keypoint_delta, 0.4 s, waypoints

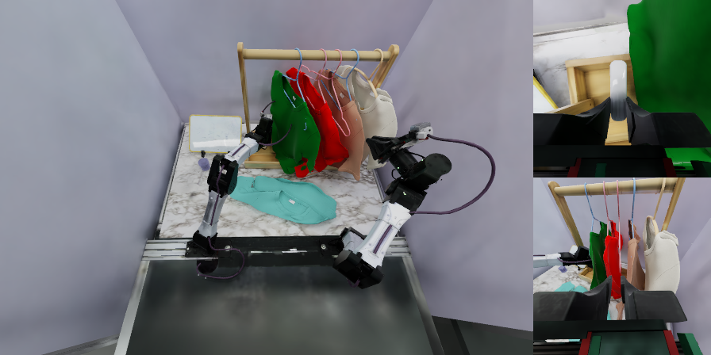R 358 517 440, -41 -10 91, 91 2 42, 19. L -9 867 731, 11 63 77, 99 -1 -14, 29. Camera 952, 0 87 49, 100 0 0

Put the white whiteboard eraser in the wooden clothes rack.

R500500500496500498504500501 L500541503482508495516507491
